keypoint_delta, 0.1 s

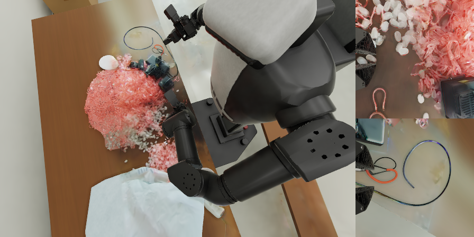R -74 830 751, -51 77 39, 61 0 79, 25. L -30 931 311, -25 91 34, 80 -1 60, 13. Camera 943, 0 96 28, 100 0 0

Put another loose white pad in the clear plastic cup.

R500500500497500496502500503 L499501499491500492511499507
